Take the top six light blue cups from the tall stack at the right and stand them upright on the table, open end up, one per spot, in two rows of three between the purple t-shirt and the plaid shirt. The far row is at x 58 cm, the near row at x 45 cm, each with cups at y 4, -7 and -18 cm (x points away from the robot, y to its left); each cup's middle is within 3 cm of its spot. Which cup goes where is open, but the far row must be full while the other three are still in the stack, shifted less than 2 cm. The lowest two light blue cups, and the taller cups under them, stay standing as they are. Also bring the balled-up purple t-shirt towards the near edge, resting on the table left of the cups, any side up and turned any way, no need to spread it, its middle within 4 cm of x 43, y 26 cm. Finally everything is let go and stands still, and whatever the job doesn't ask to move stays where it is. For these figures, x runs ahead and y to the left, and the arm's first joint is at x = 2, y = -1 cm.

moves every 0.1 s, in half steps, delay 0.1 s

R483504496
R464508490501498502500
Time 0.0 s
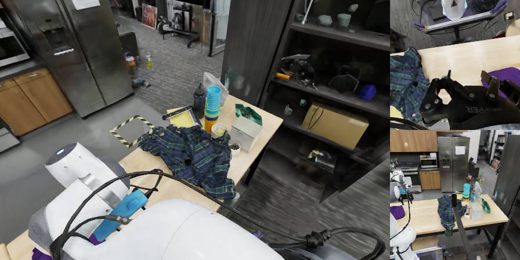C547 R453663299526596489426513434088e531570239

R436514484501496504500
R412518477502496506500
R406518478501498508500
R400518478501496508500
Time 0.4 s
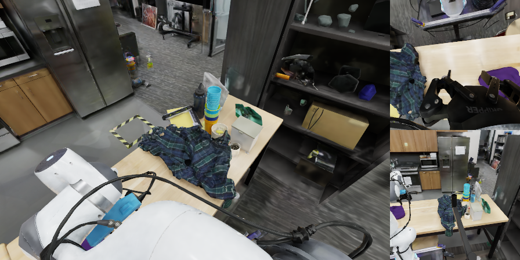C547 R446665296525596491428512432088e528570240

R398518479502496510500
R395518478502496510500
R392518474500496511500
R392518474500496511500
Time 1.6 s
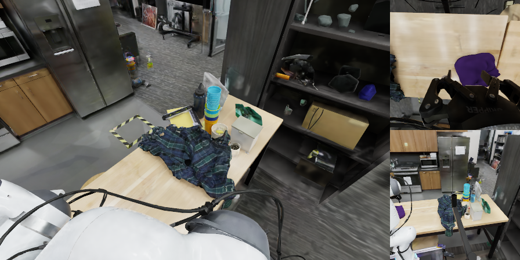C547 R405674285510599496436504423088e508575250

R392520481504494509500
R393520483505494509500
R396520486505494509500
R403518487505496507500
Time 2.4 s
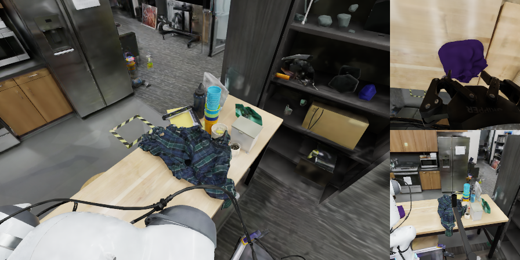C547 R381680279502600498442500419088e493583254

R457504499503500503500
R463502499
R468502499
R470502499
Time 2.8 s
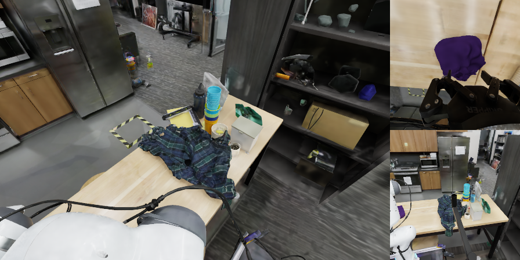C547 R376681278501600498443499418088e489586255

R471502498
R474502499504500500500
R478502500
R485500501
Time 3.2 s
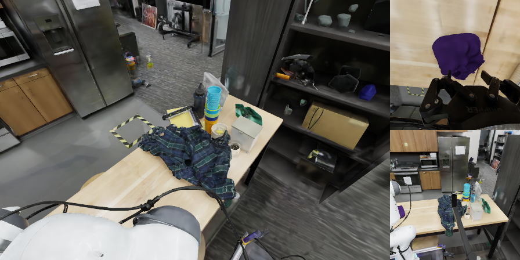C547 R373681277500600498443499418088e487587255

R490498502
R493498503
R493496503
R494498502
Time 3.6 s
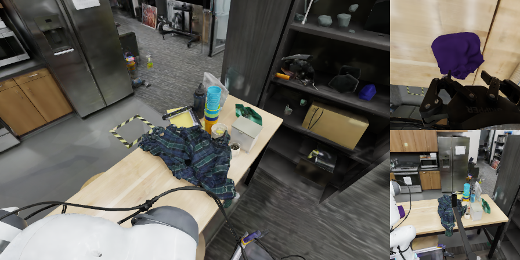C547 R372682277500600498443499418088e487588256

R494498502
hold
hold
hold
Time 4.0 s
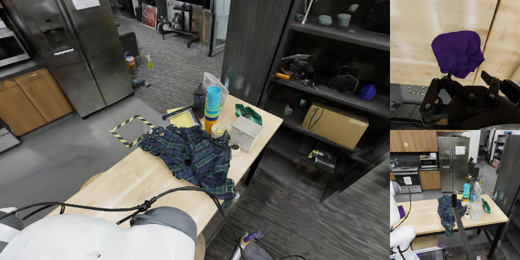C547 R371681277500600500443500418088e486588256

hold
hold
hold
R504520500
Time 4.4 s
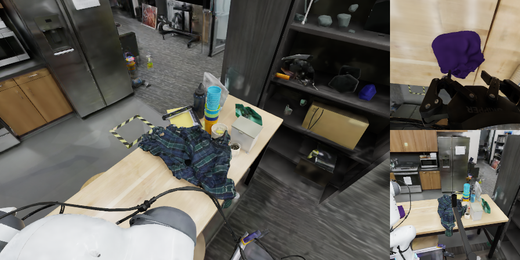C547 R371681278500600500443500418088e486588256

R506540504
R507568508
R508590510
R509586512
R509590512
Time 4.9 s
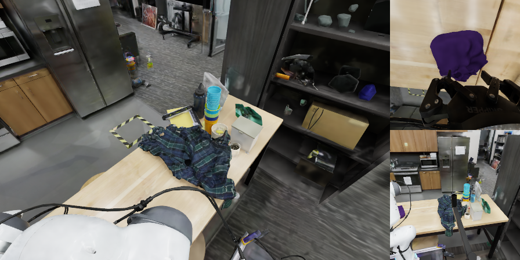C547 R371689278502600500443501418088e484590257

R508592510
R507570508
R507574506
R507580506
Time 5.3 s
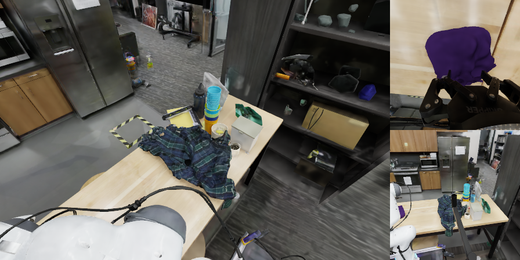C547 R372702278503600499443501418088e480594258

R507564506
R506572504
R506578504
R520566490
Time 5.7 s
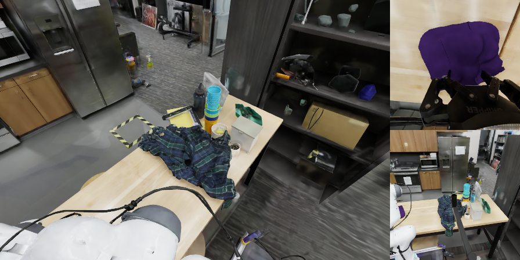C547 R371712278502600499443500418088e478597260

R538562477
R562550460
R578536445
R595528430
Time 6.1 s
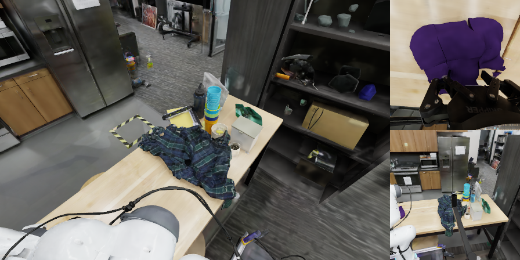C547 R372717276500600500443499418088e477597259

R607522421
R615522418
R618522417
R621522418
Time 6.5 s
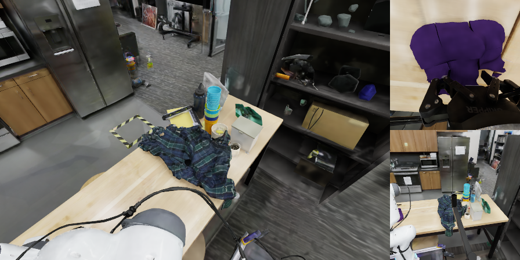C547 R378717268499600500443500418088e481592256

R622522420
R620522423
R620522423
R619520425
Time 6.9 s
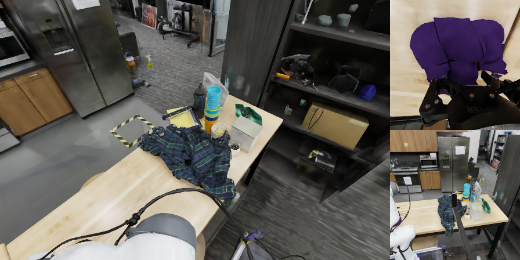C547 R390717256499600501443500418088e488586251

R619520423
R619520423
R619518423
R609518433
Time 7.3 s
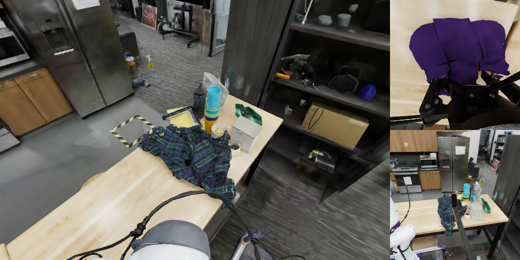C547 R400718246499600501444501417088e493581247

R600518443
R581518461
R565518475
R553500487496504500500
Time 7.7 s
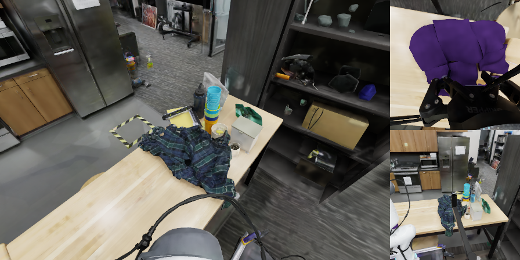C547 R407717239499600502444501417088e498578244

R546484491495504498500
R544446492
R542412493
R540376498
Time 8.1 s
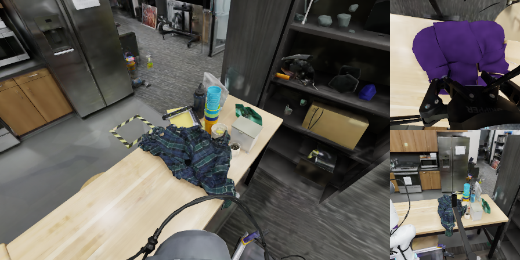C547 R409714238500600501442501419088e502576242

R533352503
R535342519
R537344531
R546360555
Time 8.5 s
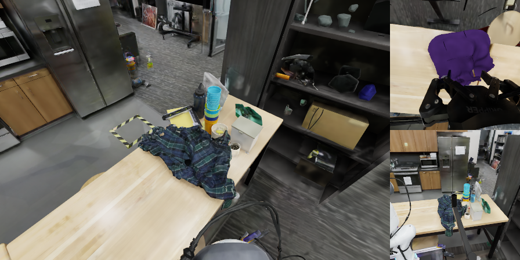C547 R412695238501600501442502419088e515572238

R554374576
R556398579
R551414573495498504500
R538446543495498504500
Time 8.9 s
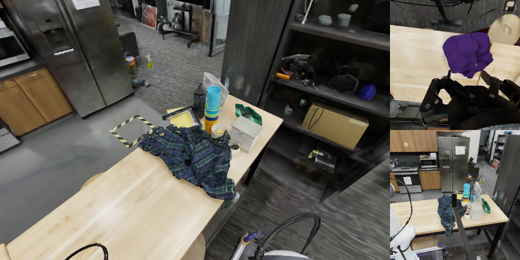C547 R417676249501600502442503419088e528570235

R526472518494498502500
R518490502494496502500
R513500495494496502500
R511502496494496502500
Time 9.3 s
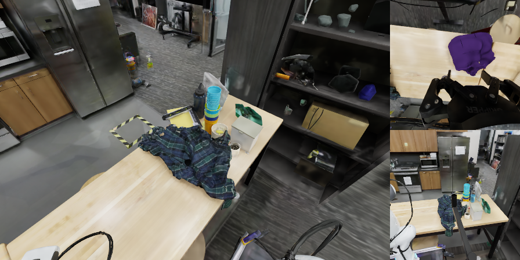C547 R420671253501600503441503419088e532570233

R511502496494498502500
R512502498
R511500502
R510500503
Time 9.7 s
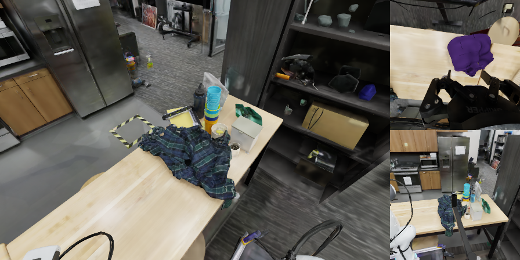C547 R420671253501600500442501418088e533570233

R505498502
R502500499
hold
R496502500
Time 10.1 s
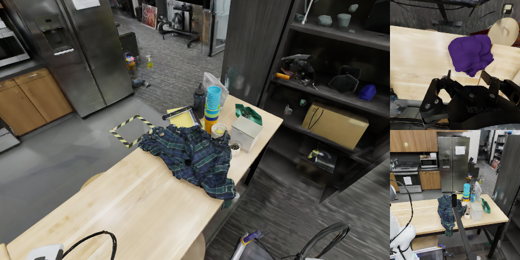C547 R422671253501600500442500418088e534570233

R496502500
R494502500
R494502500
R496502500
R496502500
hold
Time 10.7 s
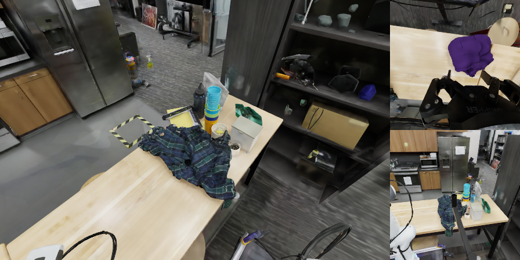C547 R421671253500600500442500418088e535570232

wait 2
R506490517503504501500
R515478533506508504500
R530456563515520507500
R546434587524528512500
R559424600534536515500
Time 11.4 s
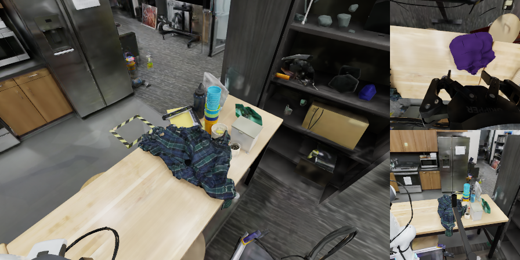C547 R422668257498600502439501421088e537570231

R565420599537540518500
R566426590539542517500
R562432586539544519500
R559436583539544519500
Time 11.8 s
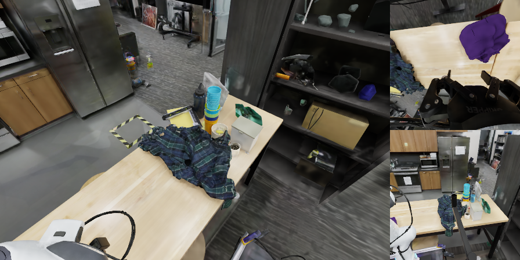C547 R429658272492598518425506434088e546572225

R554438582539544519500
R554438582539544517500
R553438583539544517500
R553436583539544519500
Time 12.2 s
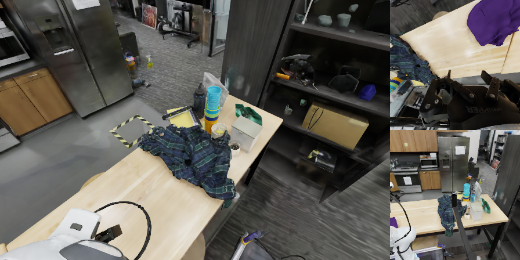C547 R435649283490593536412509453088e553575216

R553436583539544519500
R556432586539544519500
R557428590539544519500
R555432590536540516500
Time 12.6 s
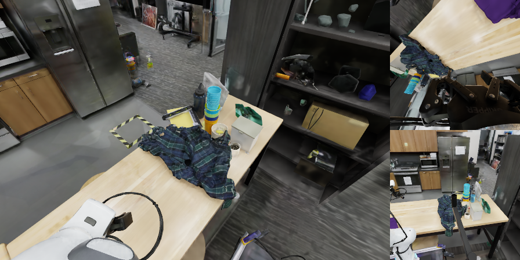C547 R442641295491584554404506474088e555578208

R555438588533534513500
R552444587528530513500
R539460562521522509500
R539466562515516507500
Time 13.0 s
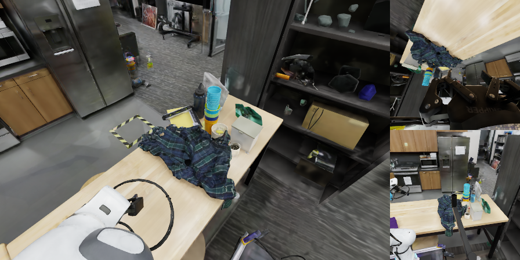C547 R449633308496575565400502491088e553580202

R540468566512510504500
R547466579511508502500
R541472570510506503500
R543478574507502502500
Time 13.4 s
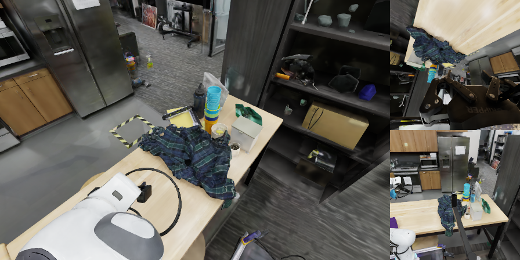C547 R454630317498572569400500497088e551580201

R542486578
R548488587
R539492575
R538494578
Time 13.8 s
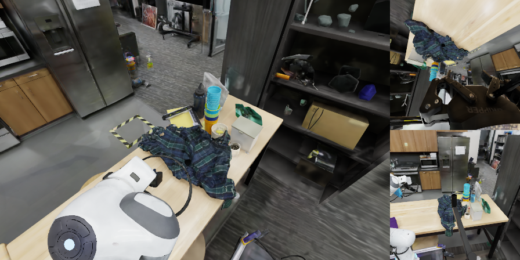C547 R460628326498571570400498499088e550580201

R537496582
R543494591
R536494578
R536492583
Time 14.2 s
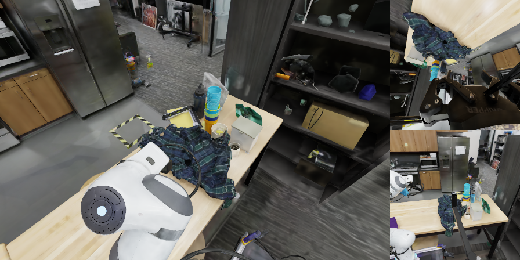C547 R467629338497571570400498498088e548578205

R535490587
R539488597
R532488584
R533490588
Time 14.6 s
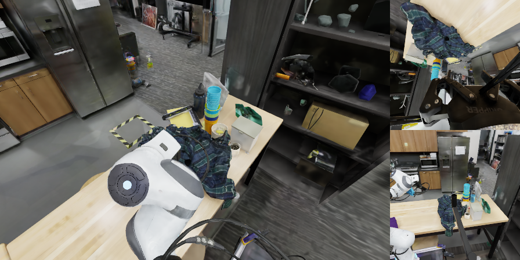C547 R472629348497571570400498498088e546575209

R535490592
R540490600
R535490587500498494500
R536490591500498494500
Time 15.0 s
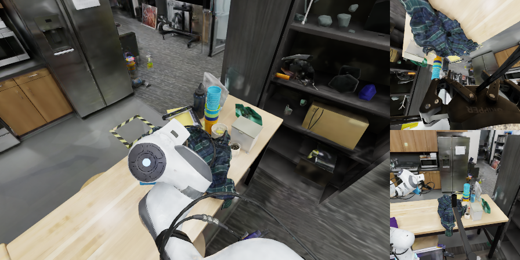C547 R478629358497571570400497498088e543573215

R536490595502498495500
R541490602
R536494589
R536494591502498493500
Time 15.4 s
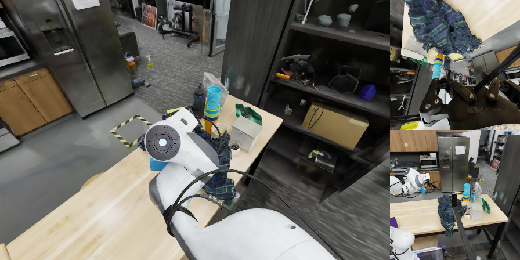C547 R484629369497571570400497498088e541571222

R538494595500498494500
R541492602
R534494590
R533496592
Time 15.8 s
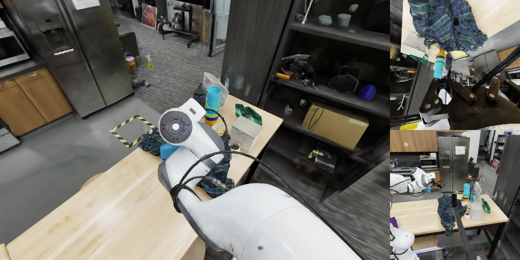C547 R490629380498571571400499498088e539570230

R533498594
R538498601
R531498587
R529498589
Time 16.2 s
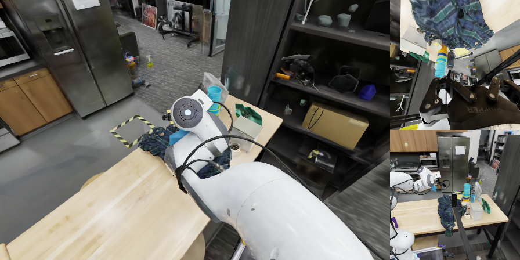C547 R496629391498571571400499498088e537570238

R529498594
R534496601
R527498588
R528498590
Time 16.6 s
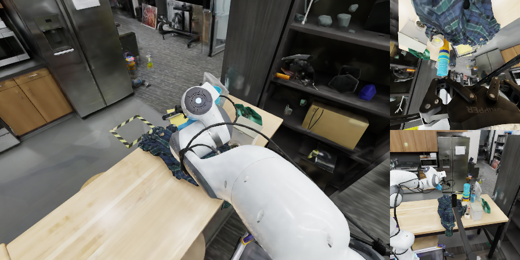C547 R502629401498571570400498499088e535570246

R527498595
R532498601
R525498589
R526498591
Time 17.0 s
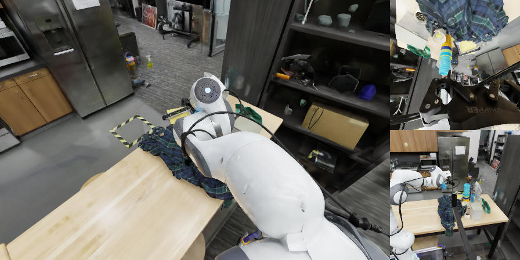C547 R508629412497571570400498499088e532572255

R527498595
R533498603
R529498589502498495500
R533500592500498494500
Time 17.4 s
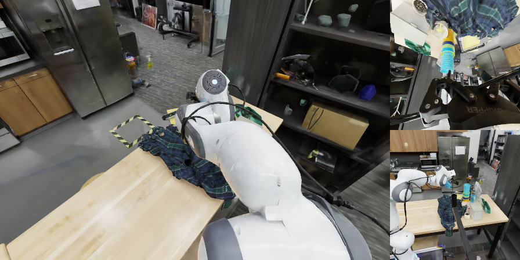C547 R513629423497571571400497498088e529574263

R533500594500498494500
R536498602498498494500
R529500587498498494500
R525502589496496495500
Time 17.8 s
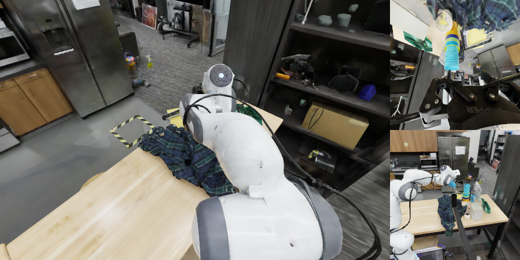C547 R520629434498570572400498499088e527578273

R522502586496496495500
R521500584496496495500
R518500577497496497500
R509502565497496497500
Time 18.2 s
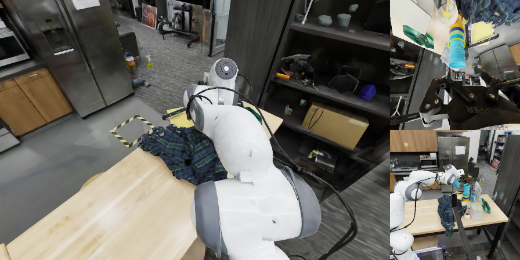C547 R525629444499570571400498500088e527583282

R504502556497494497500
R501500547497494497500
R498500539497494497500
R496500536497494497500
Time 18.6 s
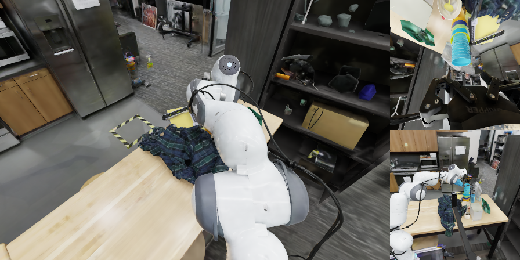C547 R528630450499570572400498500088e527588288

R495500532497496497500
R494500530497496497500
R495502527497496497500
R494502524497494497500
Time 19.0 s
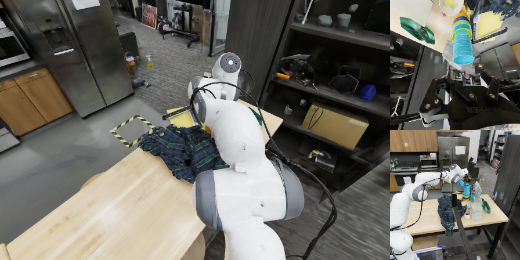C547 R530629454499570572400499500088e527590291

R492502518497494497500
R489502515497494497500
R486502509495494498500
R486502508495494498500
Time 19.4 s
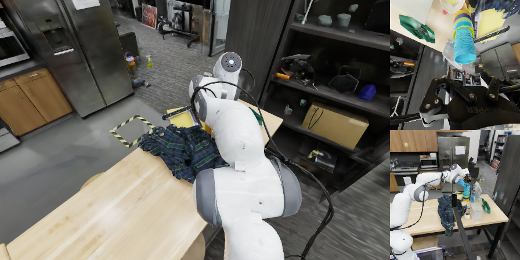C547 R531629455499569572400499500088e528592292

R485502506495494498500
R485502506497496497500
R488502507
R491502505
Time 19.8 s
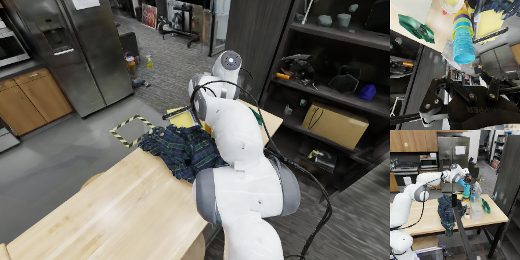C547 R530629456498570571400499498088e528593293

R495502504
hold
hold
hold
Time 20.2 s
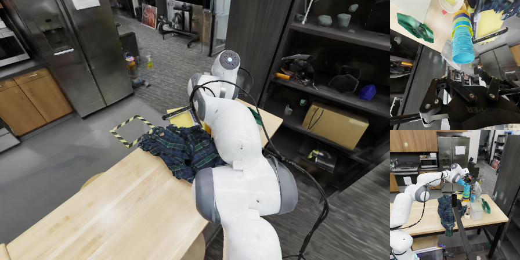C547 R529630457498571571400500498088e527594294

R500500496
R502500495
R503500497
R503500497
R503500497
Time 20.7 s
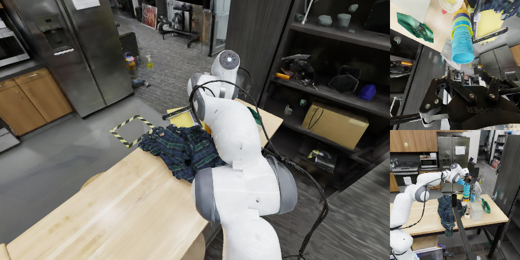C547 R528630457498570571400500498088e527594294

R502500495
R500502496
R500502496
R500502496
R500502496
R500502496
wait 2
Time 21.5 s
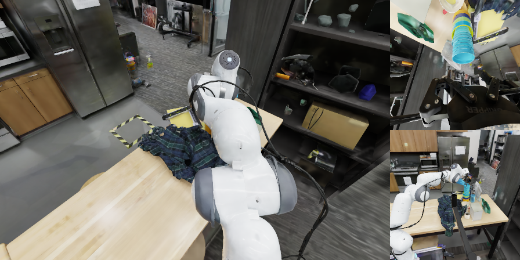C547 R529630457498571571400500498088e527594294

hold
R499496498
R499496498
hold
hold
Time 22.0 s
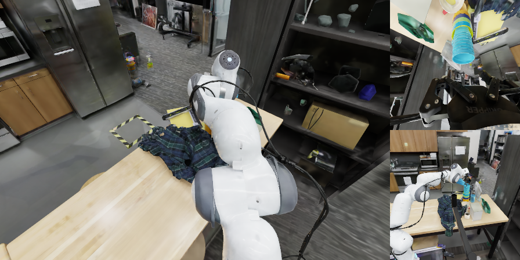C547 R529630457498571571400500498088e527594294

hold
hold
hold
R502514506
R504526509
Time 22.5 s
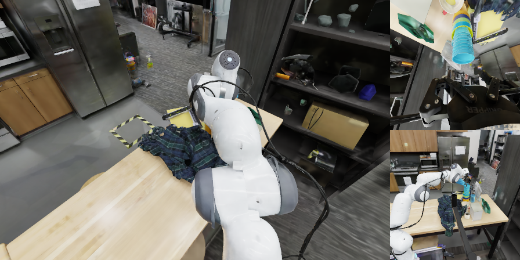C547 R529630456498571571400500498088e527593294

R505538513
R504542518
R503540520
R503536518
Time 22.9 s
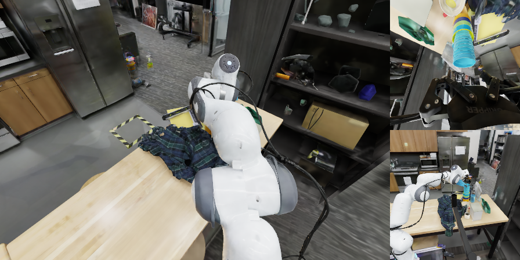C547 R530634456499571570400500498088e527594294

R500530517
R500526517
R499518515
R499518515
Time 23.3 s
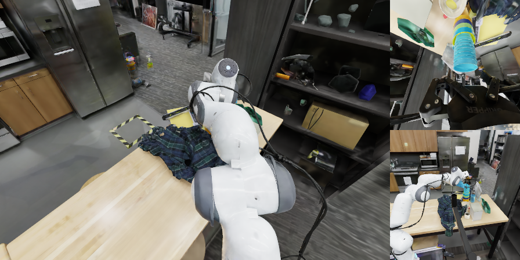C547 R530638457500571570400501499088e527594295

R499520515
R499520515
R499518515
R499512515
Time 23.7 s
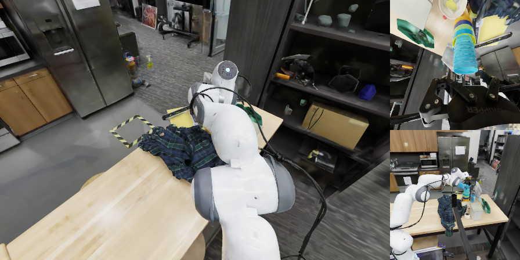C547 R530640457500571570400501499088e527595295

R499508515
R499504515
R499504515
R499504515
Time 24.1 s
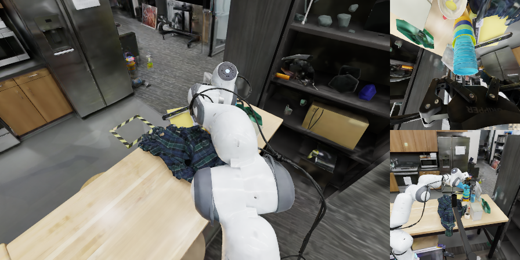C547 R530641457499571570400500499088e527595295

R500502513
R502498510
R499496509
R498494507
